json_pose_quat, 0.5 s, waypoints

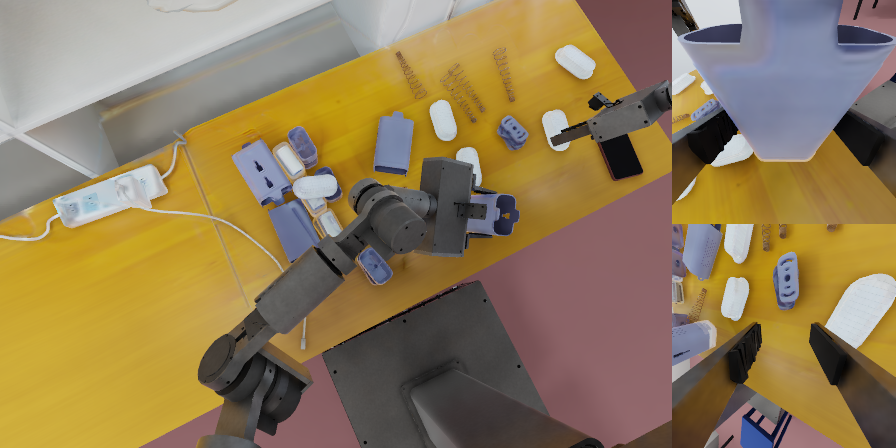R 425 -399 88, 20 49 -85, 17 -87 -46, 45. L 344 -166 108, -29 -77 -57, -84 49 -22, 75. Camera 303 173 868, 18 -9 -98, -41 -91 1
{"right": {"position": [0.425, -0.399, 0.088], "rotation": [0.248, -0.959, -0.059, -0.121], "gripper": 0.045}, "left": {"position": [0.344, -0.166, 0.108], "rotation": [0.340, 0.398, -0.793, 0.312], "gripper": 0.075}}

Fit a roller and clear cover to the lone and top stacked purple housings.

{"right": {"gripper": 0.043}, "left": {"position": [0.347, -0.159, 0.108], "rotation": [0.225, 0.330, -0.859, 0.319], "gripper": 0.034}}
